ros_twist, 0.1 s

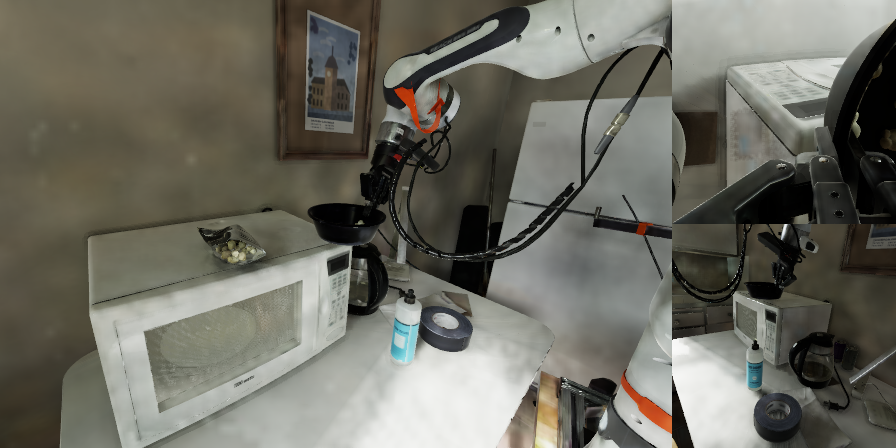R 549 -43 395, 6 37 -93, 12 92 37, 10. Camera 190 538 573, 59 -75 -30, -77 -64 5

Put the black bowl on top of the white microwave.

twist: {linear: {x: 0.085, y: 0.001, z: 0.002}, angular: {x: 0.00, y: 0.00, z: 0.00}}
gripper: {position: 0.000}
